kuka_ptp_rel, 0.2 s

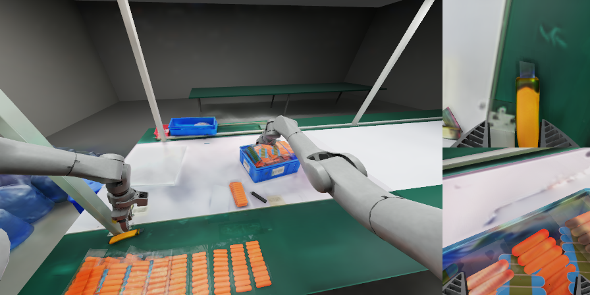R joints 4 -10 -18 -49 43 -51 -33, 847 -267 223, 69 -16 -71, -23 -97 1, 99. L joints -65 69 158 -110 -32 51 -34, 351 500 75, -8 25 -97, -94 -35 -1, 46. Base. Camera 54 24 733, 83 3 -56, 2 -100 -2

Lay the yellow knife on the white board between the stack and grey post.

R: GRIP(100.4)
L: PTP_REL {A1 3.96, A2 -1.03, A3 -2.79, A4 1.11, A5 -2.39, A6 1.08, A7 1.98}
L: GRIP(49.9)
